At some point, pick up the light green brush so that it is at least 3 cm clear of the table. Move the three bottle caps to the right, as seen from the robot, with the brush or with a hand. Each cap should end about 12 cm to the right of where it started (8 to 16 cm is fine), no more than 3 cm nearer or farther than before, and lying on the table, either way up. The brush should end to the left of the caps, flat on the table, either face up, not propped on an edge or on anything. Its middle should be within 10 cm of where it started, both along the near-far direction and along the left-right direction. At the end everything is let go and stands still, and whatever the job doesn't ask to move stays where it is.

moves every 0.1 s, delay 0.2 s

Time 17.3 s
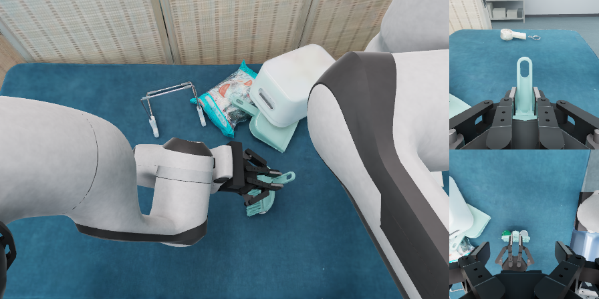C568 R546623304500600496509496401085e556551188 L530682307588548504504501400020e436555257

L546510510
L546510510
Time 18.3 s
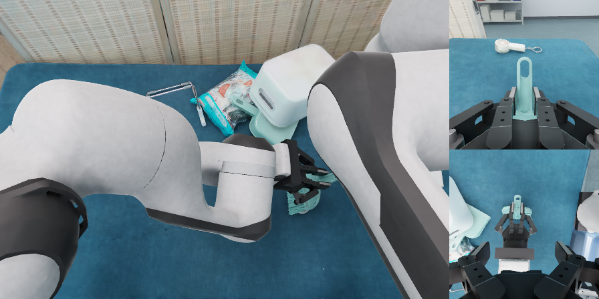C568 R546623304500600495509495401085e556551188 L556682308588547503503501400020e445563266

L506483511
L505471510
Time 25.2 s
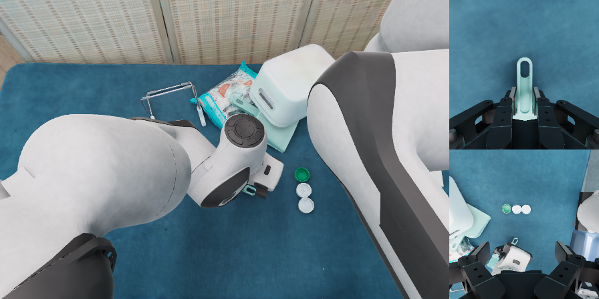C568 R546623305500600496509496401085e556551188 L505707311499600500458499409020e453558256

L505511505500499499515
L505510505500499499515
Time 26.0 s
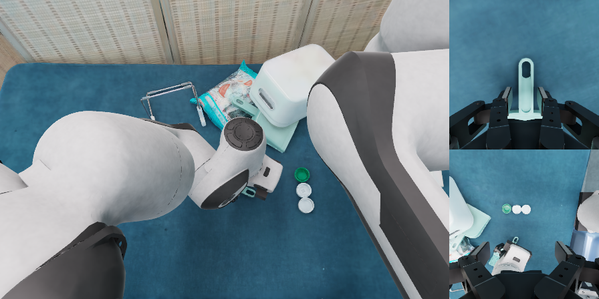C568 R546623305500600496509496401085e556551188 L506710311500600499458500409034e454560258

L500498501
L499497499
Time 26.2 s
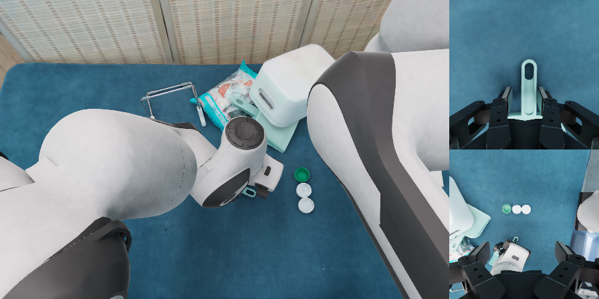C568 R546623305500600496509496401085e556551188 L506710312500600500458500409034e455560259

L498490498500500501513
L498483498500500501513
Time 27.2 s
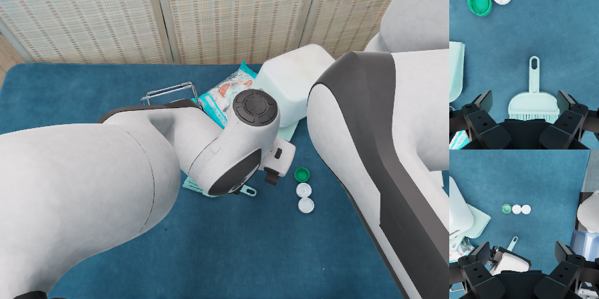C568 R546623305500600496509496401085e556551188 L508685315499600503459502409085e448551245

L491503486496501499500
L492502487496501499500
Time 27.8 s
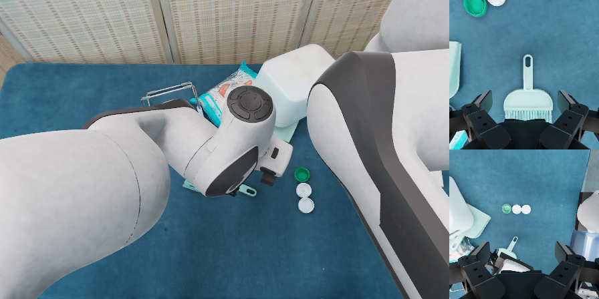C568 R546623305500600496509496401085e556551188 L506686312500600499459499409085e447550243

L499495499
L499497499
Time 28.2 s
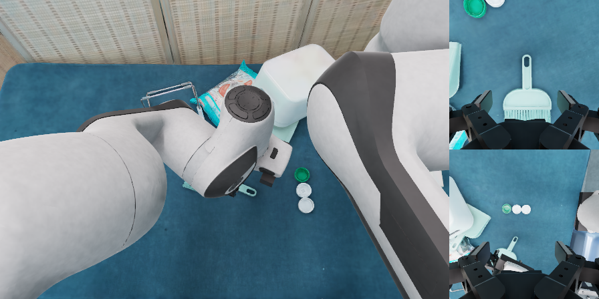C568 R546623305500600496509496401085e556551188 L506684312500600500458500409085e446549242

hold
hold
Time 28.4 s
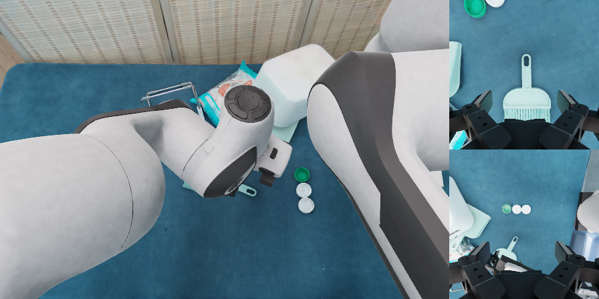C568 R546623305500600496509496401085e556551188 L506684312500600500458500409085e446549242

hold
hold
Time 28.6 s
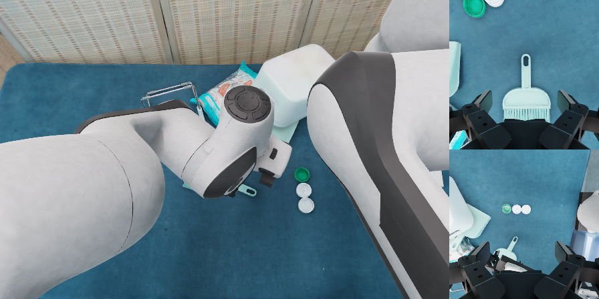C568 R546623305500600496509496401085e556551188 L506684312500600500458500409085e446549242

hold
hold
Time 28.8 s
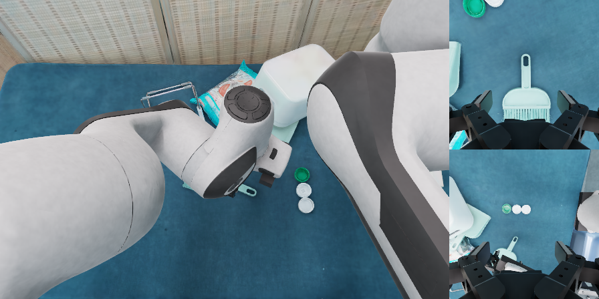C568 R546623305500600496509496401085e556551188 L506684312500600500458500409085e446549242

hold
hold
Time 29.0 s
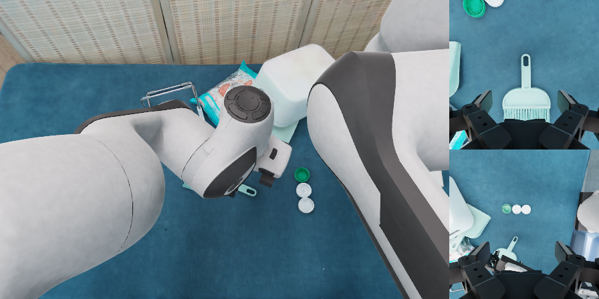C568 R546623305500600496509496401085e556551188 L506684312500600500458500409085e446549242

hold
hold
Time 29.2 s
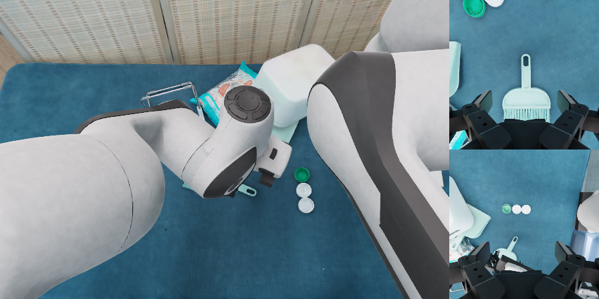C568 R546623305500600496509496401085e556551188 L506684312500600500458500409085e446549242

hold
hold
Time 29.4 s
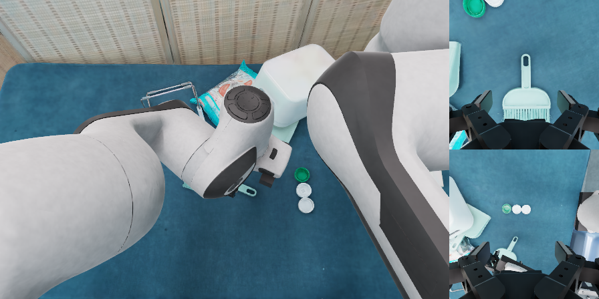C568 R546623305500600496509496401085e556551188 L506684312500600500458500409085e446549242

hold
hold
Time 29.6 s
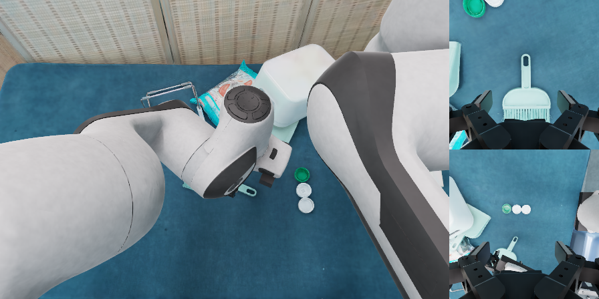C568 R546623305500600496509496401085e556551188 L506684312500600500458500409085e446549242

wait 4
L501500501
L502499502
L502499502
done
